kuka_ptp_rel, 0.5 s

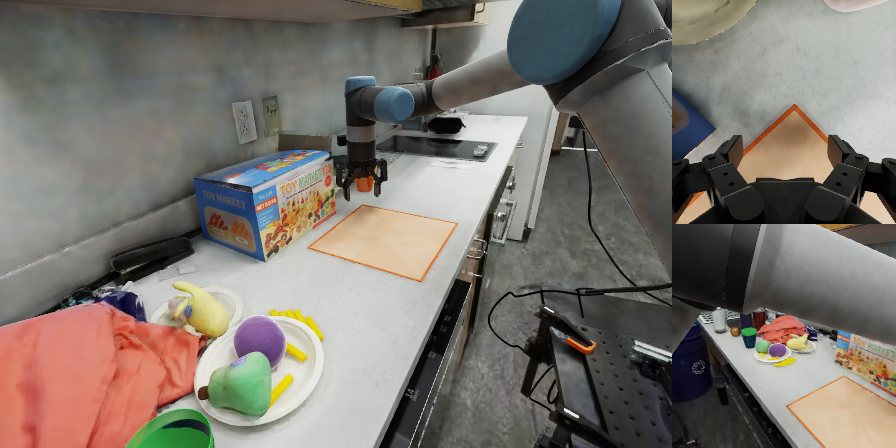R joints -220 -49 67 -108 -90 16, 660 -379 44, -1 1 -100, -83 -56 0, 76. Camera 422 457 402, 32 -83 -46, -94 -33 -5

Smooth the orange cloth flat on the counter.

PTP_REL {A1 -0.16, A2 -1.97, A3 -0.81, A4 2.81, A5 -0.13, A6 -0.16}
GRIP(85.0)
